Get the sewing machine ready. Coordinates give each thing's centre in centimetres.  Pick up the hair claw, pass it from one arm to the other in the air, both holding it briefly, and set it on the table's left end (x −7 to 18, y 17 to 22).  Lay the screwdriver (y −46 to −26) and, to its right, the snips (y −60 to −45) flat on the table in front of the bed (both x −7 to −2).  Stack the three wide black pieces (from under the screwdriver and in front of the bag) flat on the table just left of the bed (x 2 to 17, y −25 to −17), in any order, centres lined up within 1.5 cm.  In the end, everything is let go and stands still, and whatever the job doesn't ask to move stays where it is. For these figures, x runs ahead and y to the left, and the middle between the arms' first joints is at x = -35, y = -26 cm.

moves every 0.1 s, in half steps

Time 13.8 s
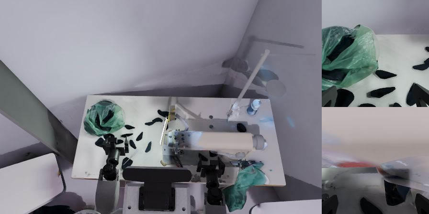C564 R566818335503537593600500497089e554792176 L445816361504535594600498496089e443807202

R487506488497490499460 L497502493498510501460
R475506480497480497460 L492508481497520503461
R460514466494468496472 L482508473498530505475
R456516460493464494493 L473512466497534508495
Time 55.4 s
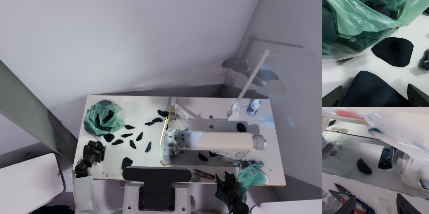C564 R579821315478547586597500524047e549786168 L414848358521555581596504472075e437810211

L565474469501512497500
L573478479503512497500
L569478489504510498500
L572480492502512499500
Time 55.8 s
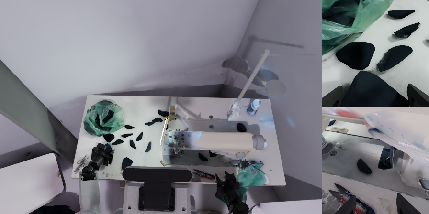C564 R579821315478547586597500524047e549786168 L429846354528555579593503464075e439809206

L552484496502508499500e497494488
L547486494502508499500
L556486490502508499500
L572482490504512498500
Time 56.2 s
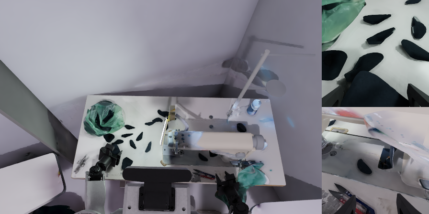C564 R579821315478547586597500524047e549786168 L440845353533555577591503459075e440808204

L552482496504508498500
L547488494502508499500
L558488494502510499500
L578488490502512499500
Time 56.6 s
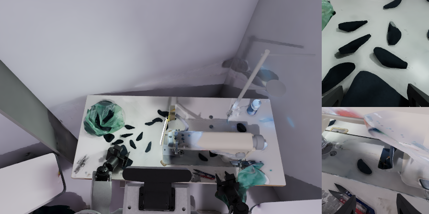C564 R579821315478547586597500524047e549786168 L452844351537555574588504453075e441807203

L552488494503508497500
L545490495503508497500e496498495
L556492495502508499500e494498496
L576492491502512499500
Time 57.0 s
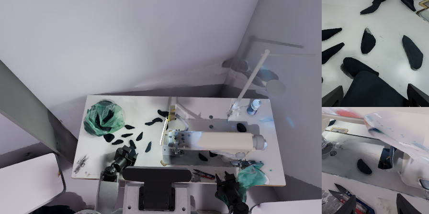C564 R579821315478547586597500524047e549786168 L464844349542555572585503448075e442807202

L549490493502508499500
L543492495504508498500
L556494495504510498500
L577496493501512497500
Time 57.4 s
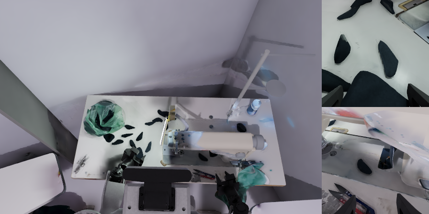C564 R579821315478547586597500524047e549786168 L475845347547555569582503442075e442807201

L552494496501508497500
L544496497502506499500
L548496500502508499500
L559496498503510497500
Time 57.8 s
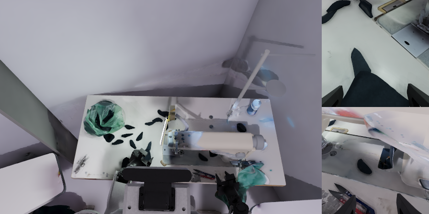C564 R579821315478547586597500524047e549786168 L486846345550556566578503438075e444807202

L549496498503508497500
L530494499
L518500501502502499500e491502506
L516506502e488502507
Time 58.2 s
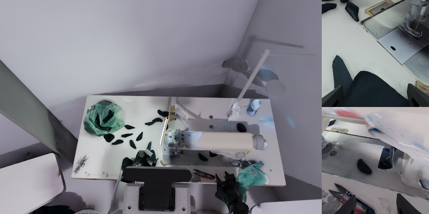C564 R579821315478547586597500524047e549786168 L492847345552555565577503436075e445808202

L515508500
L507506501501504497500
L508502503
L510502504
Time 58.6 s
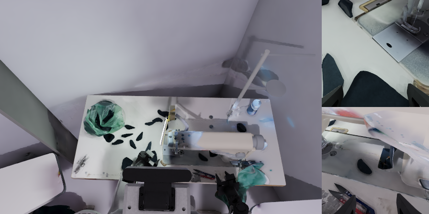C564 R579821315478547586597500524047e549786168 L493850344553556564576503435075e444808203

L512502502
L512500502
L505500502
L503498501
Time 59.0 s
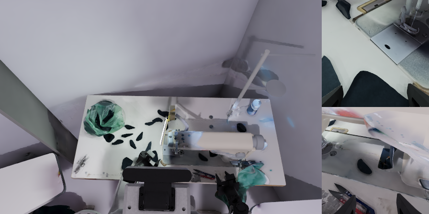C564 R579821315478547586597500524047e549786168 L494851345553555564575503434075e444808204

hold
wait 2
L502500499500502500516
L502498499500502500516
L502498499500500500510
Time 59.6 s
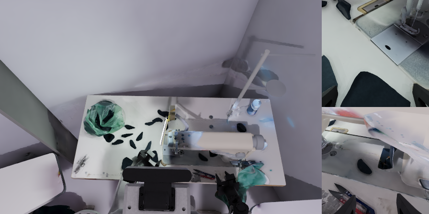C564 R579821315478547586597500524047e549786168 L494851345554555564575503434088e444808204

hold
hold
hold
hold
L491476499500498500500
